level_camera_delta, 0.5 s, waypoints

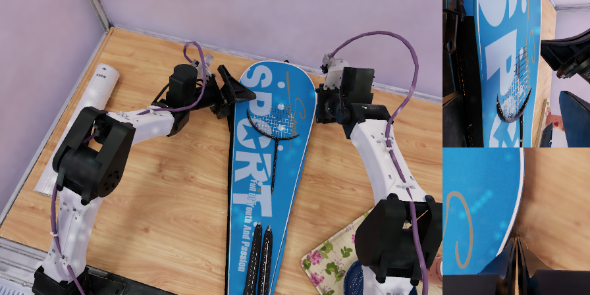R 284 721 405, -8 75 65, 99 0 13, 0. L 64 689 420, 88 27 40, 33 -94 -10, 86. Camera 745, 0 93 37, 100 0 0

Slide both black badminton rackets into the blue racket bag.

R503477496500499501500 L488500500501500500501
